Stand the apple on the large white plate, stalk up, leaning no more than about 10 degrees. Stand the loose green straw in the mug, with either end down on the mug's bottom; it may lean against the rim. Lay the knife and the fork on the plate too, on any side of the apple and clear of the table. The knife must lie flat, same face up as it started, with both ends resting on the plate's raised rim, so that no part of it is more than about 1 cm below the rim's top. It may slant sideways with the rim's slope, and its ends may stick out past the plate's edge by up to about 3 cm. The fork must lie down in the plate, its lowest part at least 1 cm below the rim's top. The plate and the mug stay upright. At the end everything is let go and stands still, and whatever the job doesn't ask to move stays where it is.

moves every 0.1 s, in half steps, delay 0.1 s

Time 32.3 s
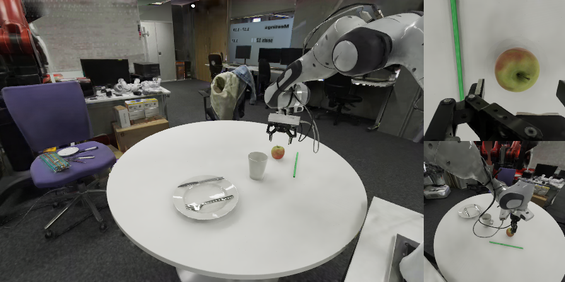C526 R586624487500600499410500543087e597505381

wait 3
R498520507
R497538511
R495560514
R496580517
R496582524
R498576532506502500500
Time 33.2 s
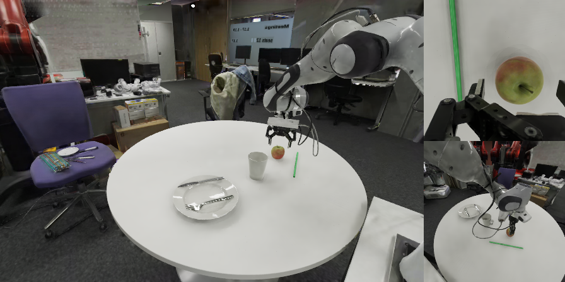C526 R585630484501600497409502542087e596507382

R496556534507502502500
R496540532507504502500
R496526532507504504500
R496520532507504504500
R495518530507502504460
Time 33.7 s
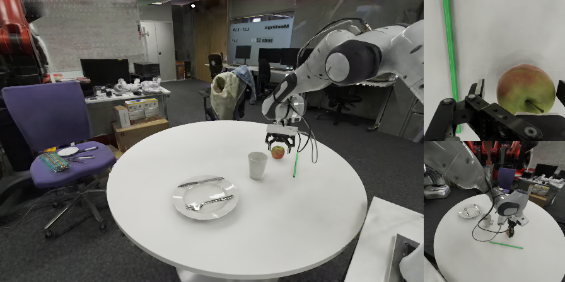C526 R585637484502600497409503542087e595510384

R495518530505502505460
R495518528505502505460
R495518528505502505460
R497520528505502505460
R496520526505502505460
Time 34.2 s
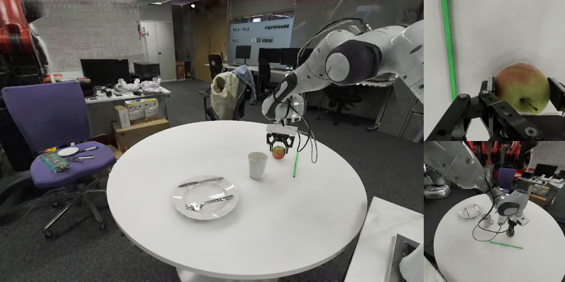C526 R585637485502600498409503542066e595511384

R497520519503502503460
R499520511502500501460
R499520504
R500520500
R500520498
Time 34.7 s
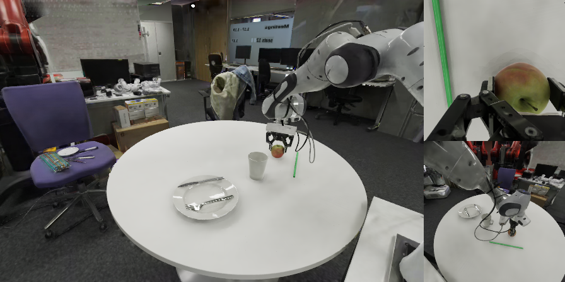C526 R585637488500600500410500544065e596512385

R499520496
R499520496
R501520496
R496488493
R493456487
R467418467
R443380446
R412352413
R399342379
R392352352493502496490
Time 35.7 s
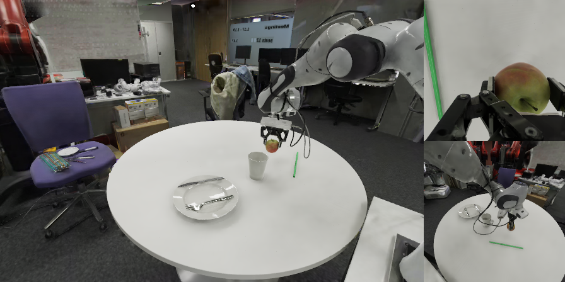C526 R574626487498600503409497542065e593506380

R395366339492502494490
R397386332492502494490
R401400331494502493490
R402414333494502493490
R402424333494502493490
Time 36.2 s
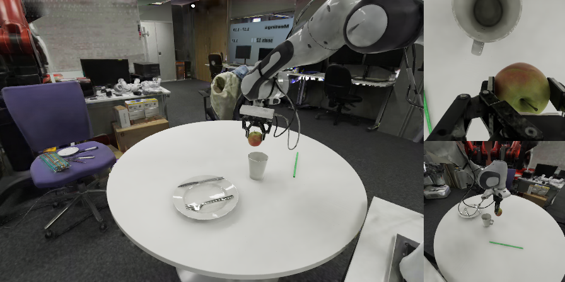C526 R546607466497600502409497542065e588491364

R402438335494502493490
R401448338494502493490
R399464340496502493490
R398476344496502493490
R399498348496502493490
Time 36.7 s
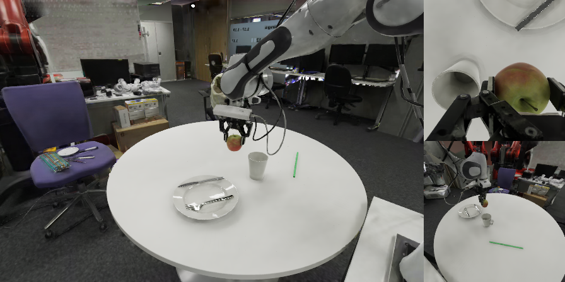C526 R518601440497600501410497542065e584486352

R401516356498502492490
R412550372500502492490
R416580389502500493490
R434606420502500493490
R448620443502502493490
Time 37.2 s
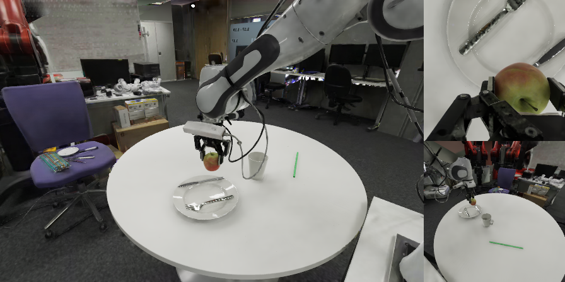C526 R495610414498600499409499542065e576489346

R469610469503502495490
R480596485
R490566492
R493540496
R495516497
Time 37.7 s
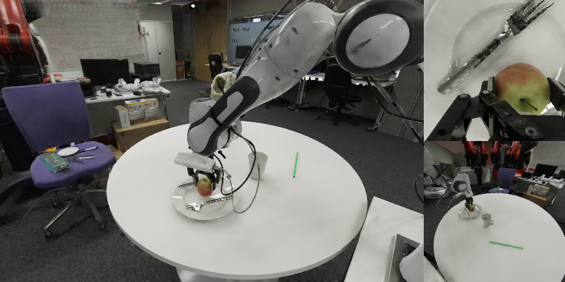C526 R490632408500600500409500542065e566500347

R497506497
R500506494
R502506493
R504506493
R504506493
R504506493
R504506493
R504506493
R504506493
R504504493500502498522
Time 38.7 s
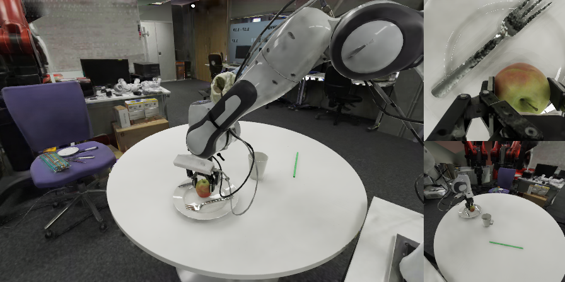C526 R488634409499600500409500542065e565502348

R504502493500502498522
R504500493500502498522
R504496493500502498515
R505468495500502500506
R505440495
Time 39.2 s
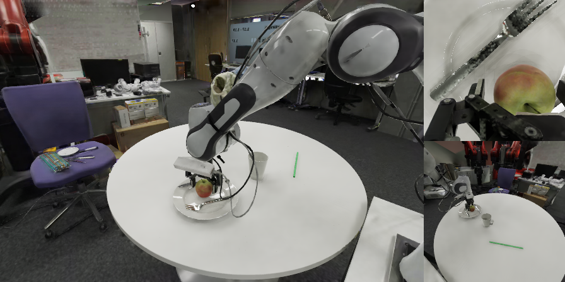C526 R489636409500600500409500542087e565502348

R524400504502502500500
R546364509503502497500
R595346523506500492495
R637344529507500488495
R673368532509498485490
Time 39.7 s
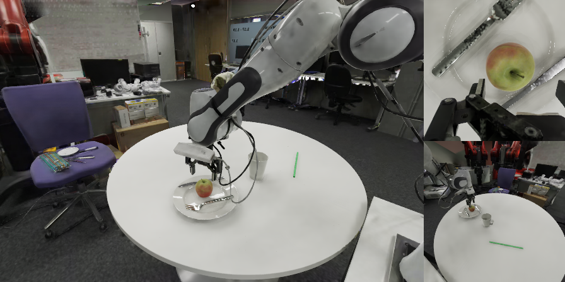C526 R490622416498600504410496544084e569496347

R694394533511498485494
R704424530511496485489
R706444530511496487493
R700464531514494488488
R697476534514494490493
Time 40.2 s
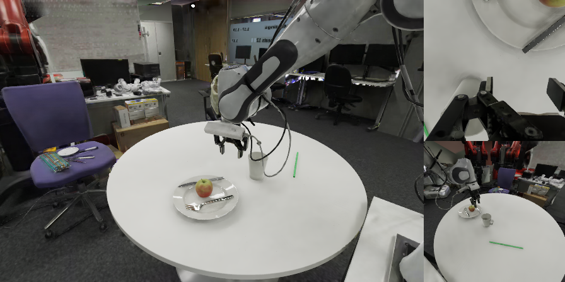C526 R520608431506599513411499545068e583483345

R692488533514494490487
R688494534514492490492
R684504534515492492487
R680512533515492492493
R675522532513494493489
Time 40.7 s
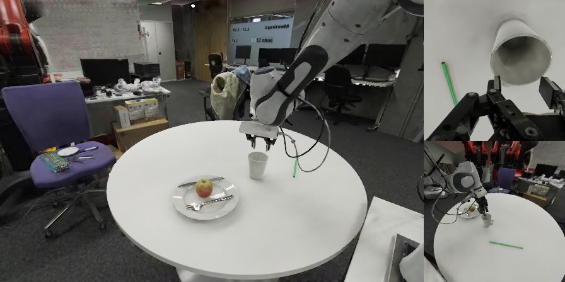C526 R554609446513596526411500545050e591479347

R671530533511494493494
R664542535511494493491
R658556538510494491495
R638566533508494492494
R621572529506492492500
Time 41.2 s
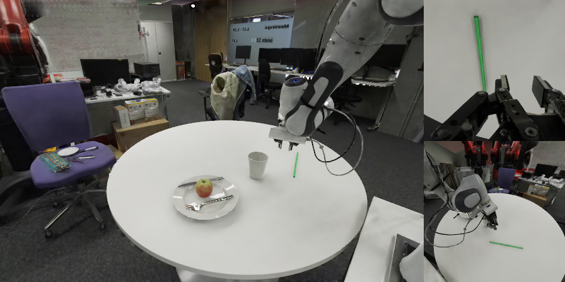C526 R585616458516592535411499545036e593481354

R589570518505492495500
R564568508501494496500
R535554499500494498500
R514538498
R501518496
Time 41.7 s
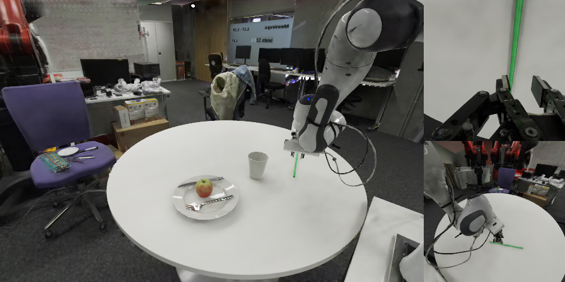C526 R601630463518590539410500544034e591490365

R499502494
R498492492
R498488490
R499488490
R501488487
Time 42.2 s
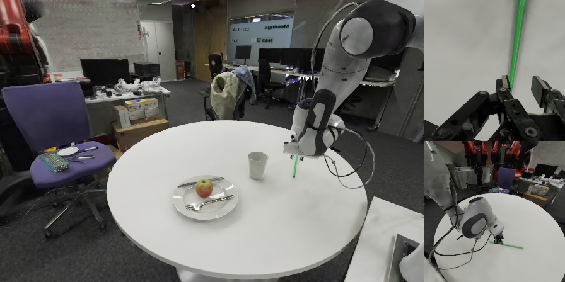C526 R601633464518590539410500543034e590492367

R501488487
R501488487
R501488487
R501490487
R503494487
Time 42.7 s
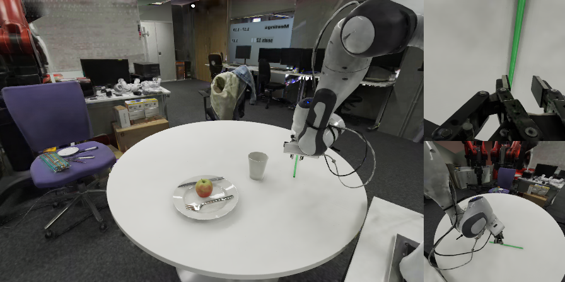C526 R601632464518590539409500541034e590492367

R501496489
R502500493
hold
hold
hold
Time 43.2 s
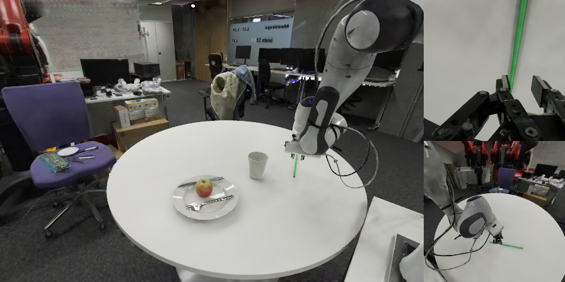C526 R601631462517591539409499542034e591490366

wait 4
R499500504
R499500504
R499500504
R499500504
R499500504
R500518515
R502538522
R504554526
R506564525
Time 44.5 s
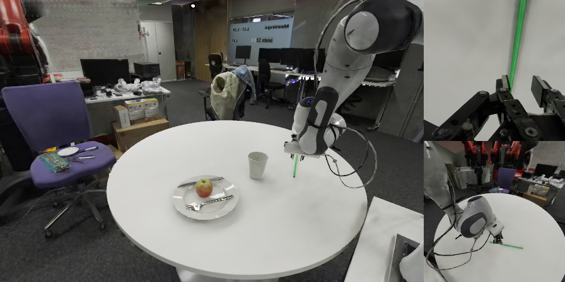C526 R601632463517591538409500542034e591491367

R505558521
R501548518
R500536515
R499528511
R498522509
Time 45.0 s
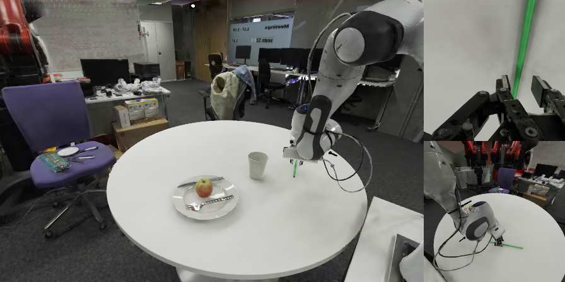C526 R602639464519591536409502542034e590497371

R500520508
R498520509
R498520509
R498520509
R499520511
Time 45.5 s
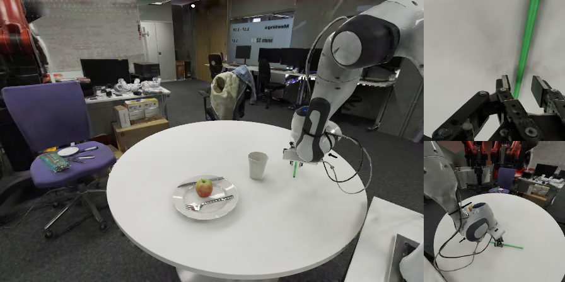C526 R602641464519591536409502542034e589498372

R499518511505500503500
R499516511505500503500
R499514511505500503500
R500514508505500503500
R500512508505502503500
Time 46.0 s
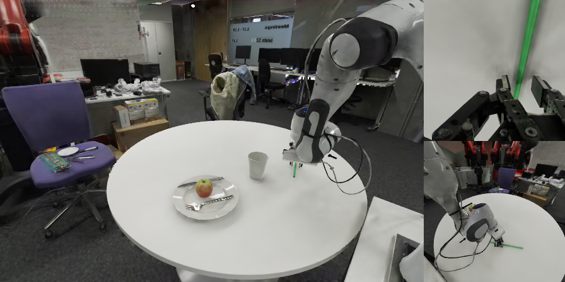C526 R602642464519591536409503541034e589499372

R500512506
R500508506
R499506502
R500506500
R500506498
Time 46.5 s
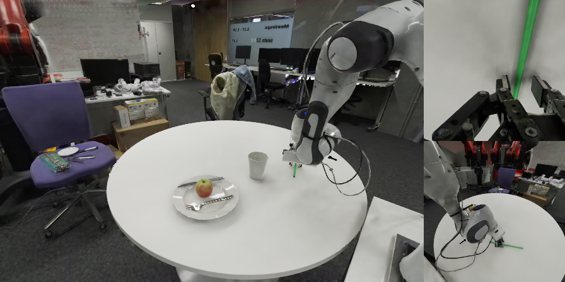C526 R602643465518591538409500542034e588500373

R500506498
R500506498500500500466
R500504498500500500466
R501504498500500500469
R502500491500500500480e498502500
